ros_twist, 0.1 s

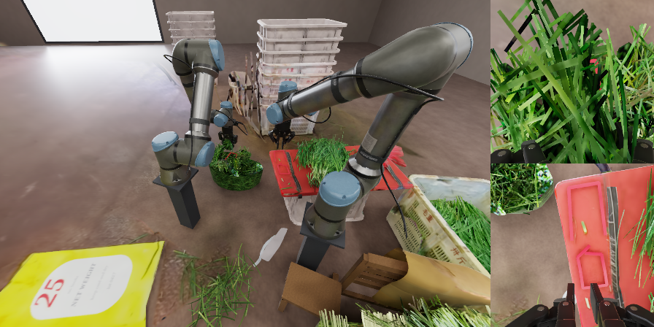R 317 -87 141, 1 -1 -100, 30 -95 2, 20. L 507 320 -88, 0 -1 -100, -2 -100 1, 68. Camera -533 -241 745, 70 29 -65, 38 -92 0

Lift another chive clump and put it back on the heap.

right_twist: {linear: {x: 0.000, y: 0.000, z: 0.000}, angular: {x: 0.00, y: 0.00, z: 0.00}}
right_gripper: {position: 0.020}
left_twist: {linear: {x: 0.003, y: 0.000, z: 0.053}, angular: {x: 0.00, y: 0.00, z: 0.00}}
left_gripper: {position: 0.028}
